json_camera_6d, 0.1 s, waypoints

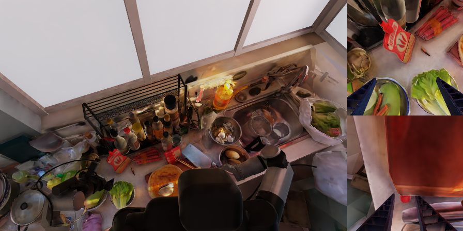R 288 388 1131, 24 34 91, -48 -78 41, 35. L -356 307 974, 19 -8 98, 94 31 -15, 103. Camera 1202, -2 -46 -89
{"right": {"position": [0.288, 0.388, 1.131], "rotation": [-0.846, 0.532, 0.025, -0.476, -0.776, 0.414], "gripper": 0.035}, "left": {"position": [-0.356, 0.307, 0.974], "rotation": [0.296, -0.947, -0.129, 0.937, 0.314, -0.154], "gripper": 0.103}}

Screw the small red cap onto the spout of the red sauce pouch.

{"right": {"position": [0.288, 0.389, 1.131], "rotation": [-0.849, 0.528, 0.028, -0.469, -0.776, 0.421], "gripper": 0.018}, "left": {"position": [-0.356, 0.307, 0.974], "rotation": [0.296, -0.947, -0.129, 0.937, 0.314, -0.154], "gripper": 0.103}}
